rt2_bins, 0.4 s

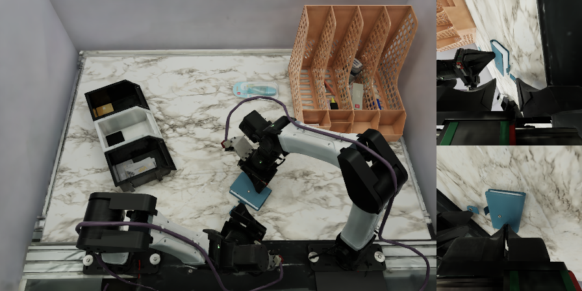R 198 -76 37, -13 30 -94, 79 -55 -29, 3. L 113 -20 46, 69 -44 -57, -48 31 -82, 49. Camera -170 43 955, 49 0 -87, -1 -100 0

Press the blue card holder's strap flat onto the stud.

0 128 128 128 128 127 128 246 128 128 128 128 128 127 111
